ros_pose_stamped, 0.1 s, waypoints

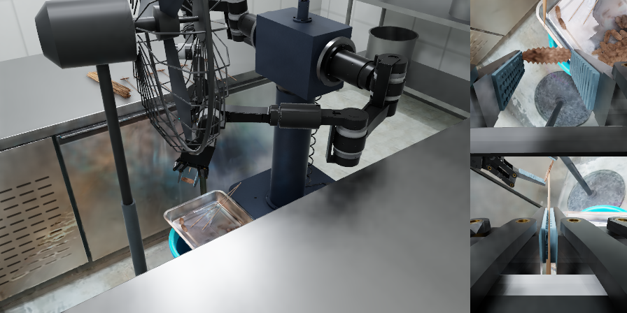R 417 -30 741, 40 68 -61, 31 -73 -61, 1. L 542 96 672, 11 -34 -93, -78 55 -29, 45. Camera 1024 1099 1522, -46 -69 -56, -83 56 0
right_pose: {position: {x: 0.4165, y: -0.0296, z: 0.7411}, orientation: {x: -0.895, y: -0.070, z: -0.252, w: 0.362}}
right_gripper: {position: 0.0014}
left_pose: {position: {x: 0.5418, y: 0.0961, z: 0.6717}, orientation: {x: 0.440, y: -0.879, z: 0.181, w: 0.029}}
left_gripper: {position: 0.0451}

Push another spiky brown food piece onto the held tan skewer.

right_pose: {position: {x: 0.4160, y: -0.0292, z: 0.7413}, orientation: {x: -0.898, y: -0.067, z: -0.250, w: 0.356}}
right_gripper: {position: 0.0000}
left_pose: {position: {x: 0.5396, y: 0.0907, z: 0.6757}, orientation: {x: 0.439, y: -0.880, z: 0.179, w: 0.029}}
left_gripper: {position: 0.0455}
